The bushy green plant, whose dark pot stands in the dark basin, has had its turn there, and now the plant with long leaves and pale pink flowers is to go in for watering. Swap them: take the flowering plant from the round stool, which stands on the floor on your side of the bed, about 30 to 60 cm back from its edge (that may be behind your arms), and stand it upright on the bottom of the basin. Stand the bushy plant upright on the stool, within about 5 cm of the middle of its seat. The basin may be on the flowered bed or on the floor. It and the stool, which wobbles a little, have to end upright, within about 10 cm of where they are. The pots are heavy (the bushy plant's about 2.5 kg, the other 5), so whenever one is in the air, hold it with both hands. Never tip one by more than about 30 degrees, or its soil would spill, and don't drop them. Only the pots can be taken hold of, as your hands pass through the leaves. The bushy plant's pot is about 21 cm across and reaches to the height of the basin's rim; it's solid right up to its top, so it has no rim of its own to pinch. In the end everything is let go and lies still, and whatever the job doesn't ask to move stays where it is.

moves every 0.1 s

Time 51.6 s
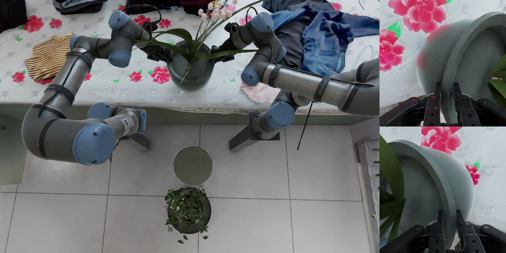C576 R527728391448585500585552499020 L476728391554584499584446500020

R496495501 L503499502
R496495501 L503498502
R496496500 L503499501
R495496500 L503498501
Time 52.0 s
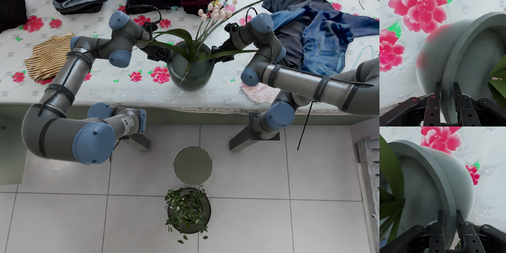C576 R527729391448585500585552499020 L476728392554584499584446500020

R495495500 L503498501
R496494501 L503496501
R496494501 L503496501
R496494501 L503496501
R496494501 L503496501
R496494501 L503496501
R496494501 L503496501
R496494501 L503496501
R496493501 L503496501
R496493501 L503496501
R496493501 L503496501
R496494501 L503496501
R496494501 L503496501
R496494501 L503497502
R496495500 L503498502
R496496500 L503499502
R496496501 L502499501
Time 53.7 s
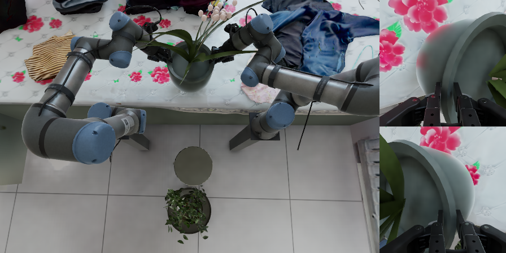C576 R527729391448585500585552499020 L476729392554584499584446500020

R496496501 L502499501
R496496501 L502499501
R496496501 L503498502
R496495501 L503498502
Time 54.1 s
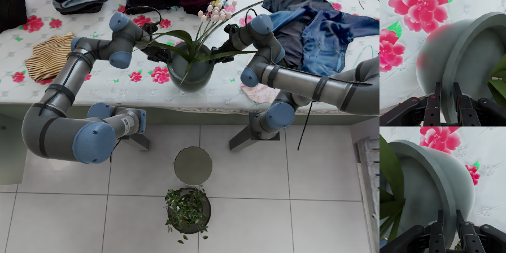C576 R527730391448585500585552499020 L476730391554584499584446500020

R496495501501500502530 L503497502501500499531
R496494501501500502530 L502497502501500499531
R496494501501500502530 L502497502501500499531
R498496500500500501522 L502497501501500500522
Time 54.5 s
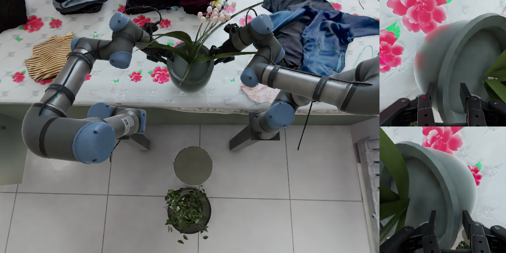C576 R527729391446584500584554500045 L476729392555584500584445500045

R499497500500500501509 L501499501500500500511
R499498500
hold
hold
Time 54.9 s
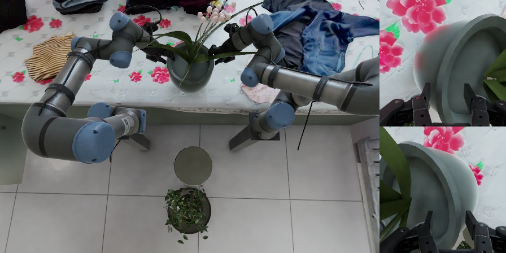C576 R526728391446584500584554500050 L476729392555584500584445500051

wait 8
R503495499 L497494499
R505489498 L495489498
R507484497 L493484498
R506484497 L493485498
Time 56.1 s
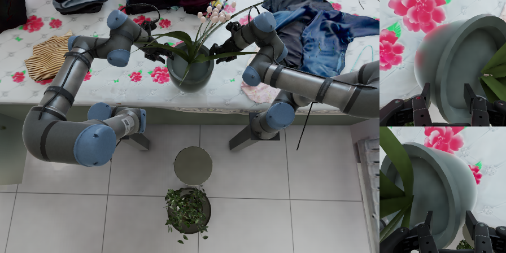C576 R528725390446584500584554499050 L475725391555584499584445500051

R507484496 L493484498
R506484496 L493485497
R507484496 L493484497
R506485497 L493486498
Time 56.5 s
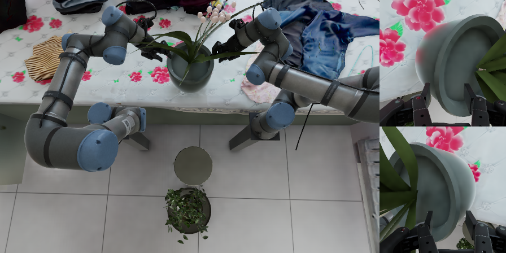C576 R531720389446584500584554499050 L472720390555584499584445500051

R504490493 L495490493
R501494488 L497495488
R500498483 L499498483
R501499482 L498499483
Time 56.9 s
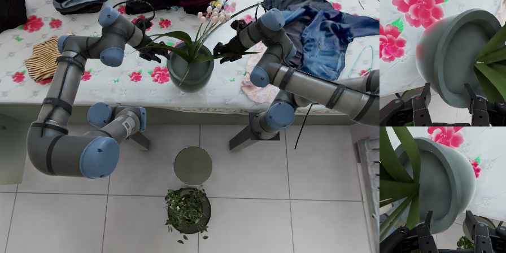C576 R531717385446584500584554500050 L471718386555584500584445500051

R501499482 L498499483
R501499483 L498499483
R501499483 L499499483
R501499485 L499499484
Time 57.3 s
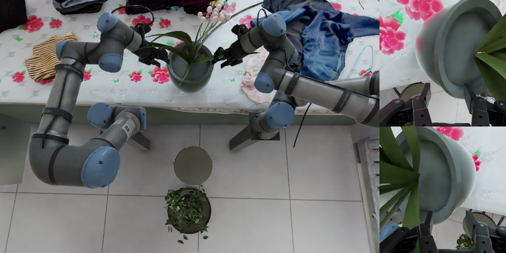C576 R532717379446584500584554500050 L471717380555584500584445500051

R500500484 L499499484
R500501484 L499500484
R500501482 L499501483
R500501483 L499502483
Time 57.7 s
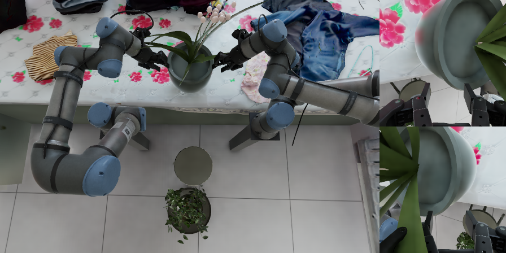C576 R532717373446584500584554500050 L471717375555584500584445500051

R500501483 L499501483
R500502483 L499501483
R500501483 L499501483
R500501483 L499502483
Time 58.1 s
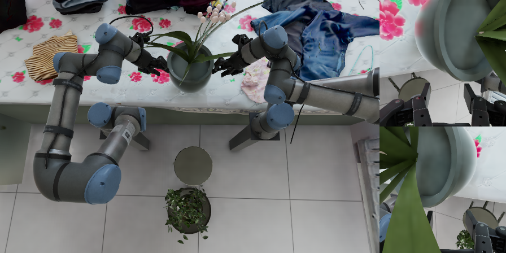C576 R532717368446584500584554500050 L471717369555584500584445500051

R500501483 L500501483
R500502483 L500501482
R500502483 L499501482
R500502483 L499501482
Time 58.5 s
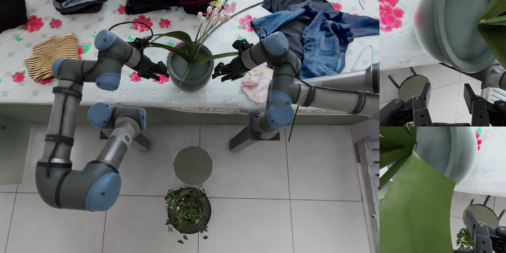C576 R532717362446584500584554500050 L471717362555584500584445500051

R500501483 L499501483
R500501483 L499501483
R500501484 L499502483
R500502484 L499502483
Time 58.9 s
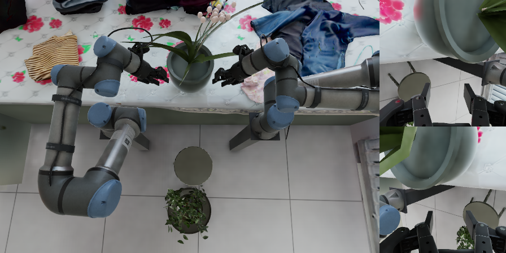C576 R532717356446584500584554500050 L471717357555584500584445500051

R500501484 L499502483
R500501483 L499501483
R500501483 L499501483
R500502483 L499501483
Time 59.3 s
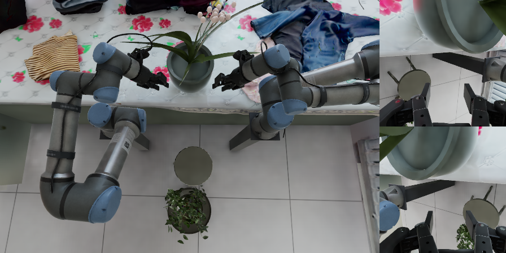C576 R532717350446584500584554500050 L471718351555584500584445500051

R500502483 L499501483
R500501483 L499502483
R500501483 L499502483500500501500
R500501484500500499500 L499502483
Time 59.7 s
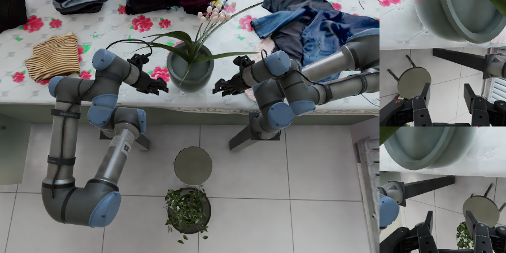C576 R532718344446584500584554500050 L471718345554584500584446500051

R500501484 L499501483
R500501484 L499501483
R499500483 L499501483
R499500483 L499501483
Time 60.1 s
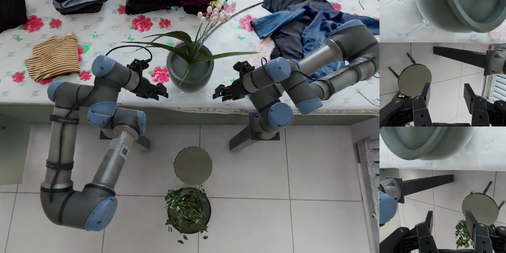C576 R532718338447585500585553500050 L470718339554584500584446500051

R499499483500500499500 L499501483500500501500
R499499484 L499502483
R499499484 L500502483
R500500484 L499501483
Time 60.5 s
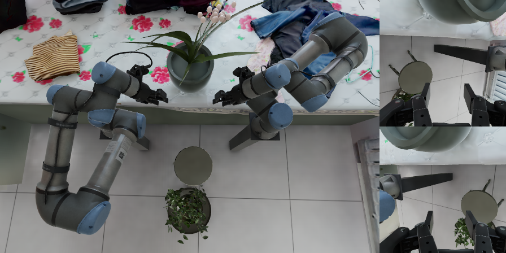C576 R532718332448585500585552500050 L471718333553585500585447500051

R500500483500500500460 L499501483500500501460
R500500483500500499460 L499502483500500501460
R499500483500500499460 L500502483500500501460
R499500484499500500466 L499502484500500500464
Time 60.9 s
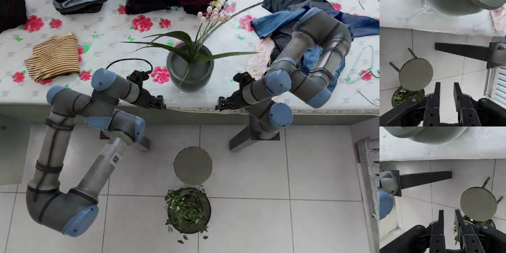C576 R532719326448586500586552500014 L471718327552585500585448500016

R499501483500500500482 L499502484500500500480
R499500484500500500491 L499502484500500501490
R500500483 L499502483
R499501484 L499502483
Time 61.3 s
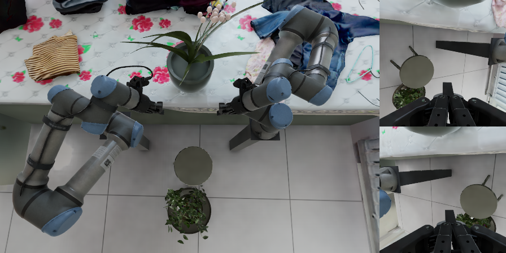C576 R532719320448586501586552500000 L470719321552586500586448500001

R500501483 L499503484
R499501484499500499500 L499503483
R500501483 L499503483
R499502484 L499503483
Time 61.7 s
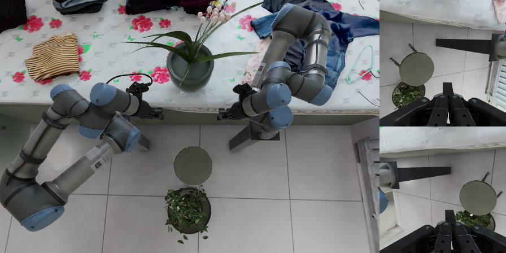C576 R532720314449586500586551500000 L470719315552586500586448500001

R500503483 L499503484500500501500
R499502484 L499504484
R499502483 L499504483
R499502484501500499500 L500504483
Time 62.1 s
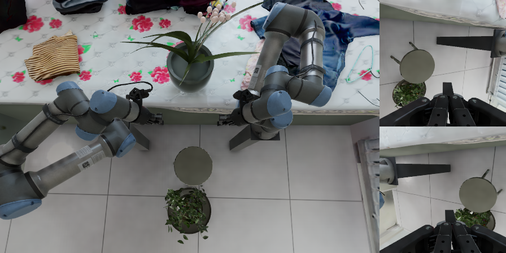C576 R532721308449586500586551500000 L470720309551586500586449500001

R499503484 L499504484500500501500
R500503484 L499505484
R500503483 L499505484
R499504483 L499505483
